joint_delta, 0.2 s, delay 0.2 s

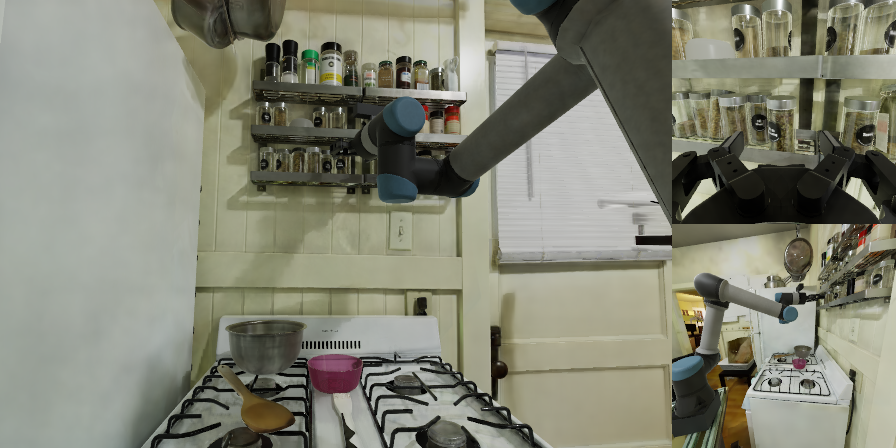R joints -179 -71 92 -200 -95 0, 750 122 537, 100 -7 0, -7 -100 0, 85. Camera -61 502 277, 92 -38 9, -38 -92 1

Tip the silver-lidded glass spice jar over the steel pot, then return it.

R492526462512519500477
